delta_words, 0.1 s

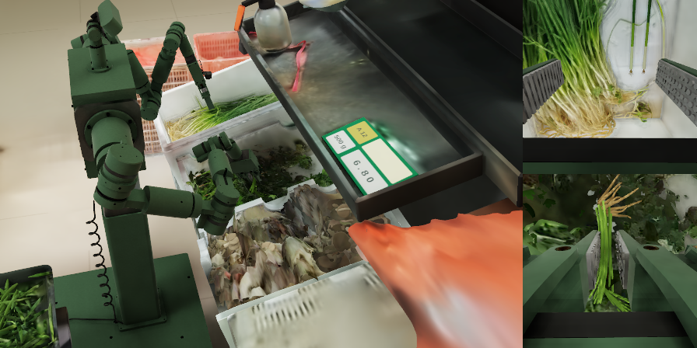R -24 1440 1881, 26 83 49, 96 -26 -8, 15. L -205 1326 2231, 29 95 8, 25 1 -97, 85. Camera 1399, 0 60 80, 100 0 0

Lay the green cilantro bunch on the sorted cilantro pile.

R right 4 up 27 tipaway 0 close 2
